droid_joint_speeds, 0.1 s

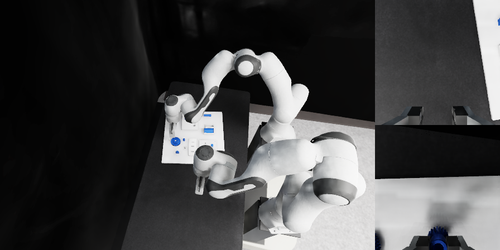R joints -28 50 36 -105 -46 140 73, 624 -176 34, 1 -2 -100, 13 -99 2, 15. L joints -6 -10 -4 -154 -2 143 36, 401 178 200, 0 0 -100, 0 -100 0, 27. Camera 400 562 1298, 10 -52 -85, -98 -18 0

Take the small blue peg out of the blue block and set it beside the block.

[0.02, 0.03, -0.02, 0.02, 0.00, 0.01, 0.00, 1.00, 0.00, 0.00, 0.00, 0.00, 0.00, 0.00, 0.00, 0.66]
